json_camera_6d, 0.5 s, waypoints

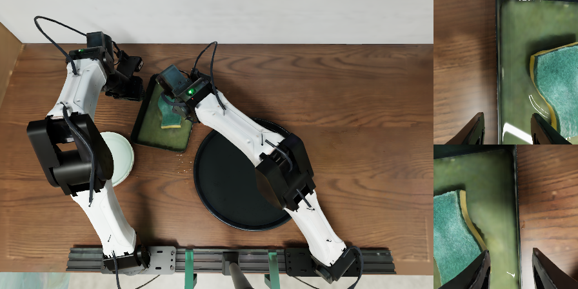R -72 -115 785, -6 -10 99, 96 26 8, 31. L -248 -156 798, 22 10 97, 96 13 -23, 35. Camera 789, 0 -34 -94
{"right": {"position": [-0.072, -0.115, 0.785], "rotation": [0.264, -0.961, -0.083, 0.963, 0.258, 0.083], "gripper": 0.031}, "left": {"position": [-0.248, -0.156, 0.798], "rotation": [0.154, -0.985, 0.070, 0.963, 0.135, -0.232], "gripper": 0.035}}

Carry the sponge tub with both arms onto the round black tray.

{"right": {"position": [-0.073, -0.102, 0.817], "rotation": [0.259, -0.963, -0.072, 0.965, 0.254, 0.070], "gripper": 0.032}, "left": {"position": [-0.248, -0.134, 0.829], "rotation": [0.131, -0.985, 0.112, 0.966, 0.102, -0.240], "gripper": 0.034}}
